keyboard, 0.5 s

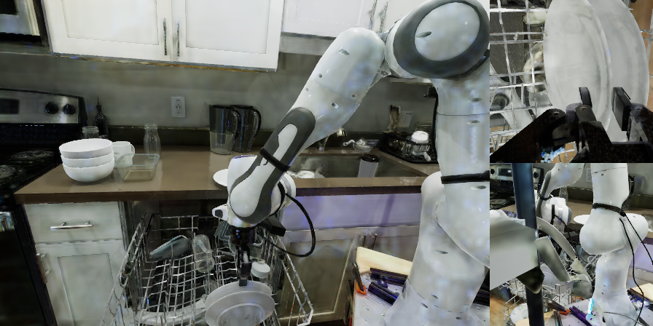R 22 524 522, 4 98 -19, 16 -19 -97, 22. Camera 390, 2 33 94, 100 -6 0

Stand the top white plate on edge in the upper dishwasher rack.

> a1 r57 w16 i7 j2 x1
